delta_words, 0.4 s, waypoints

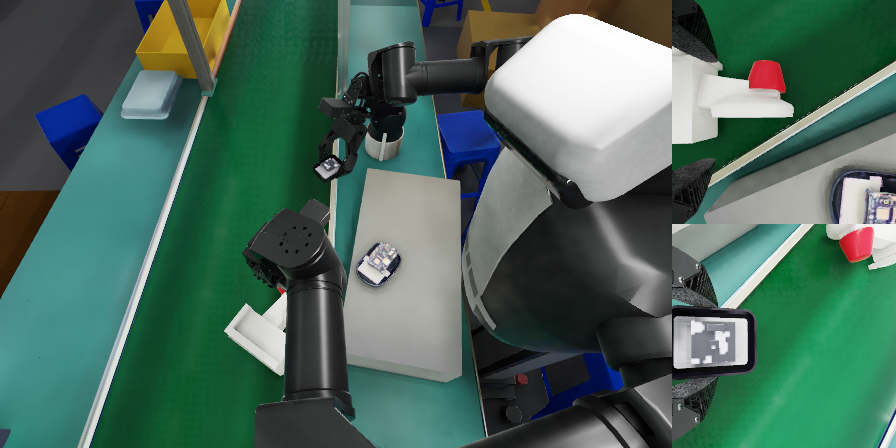R -19 783 661, -40 86 -32, -62 -1 78, 66. L -93 734 271, 4 100 7, 82 1 -57, 92. Camera 922, 0 85 52, 100 0 0

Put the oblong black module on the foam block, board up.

R right 38 up 14 near 35 ccw 7 close 41 L left 18 down 29 near 14 tipnear 2 ccw 1 tipleft 1 open 1
